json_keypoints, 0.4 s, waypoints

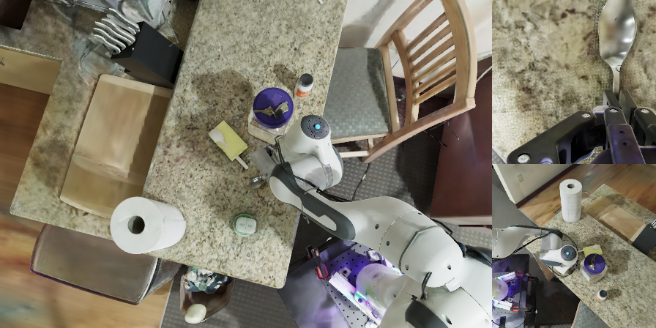R 510 115 17, -2 28 -96, 100 5 -1, 8. Camera 407 273 1166, 14 -8 -99, -53 -85 0
{"arm": {"points": [513.1, 82.1, 131.8, 496.6, 114.4, 16.6, 524.3, 115.8, 16.4]}}

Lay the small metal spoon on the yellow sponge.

{"arm": {"points": [510.3, 82.4, 133.7, 498.1, 114.7, 18.4, 518.1, 115.8, 18.3]}}
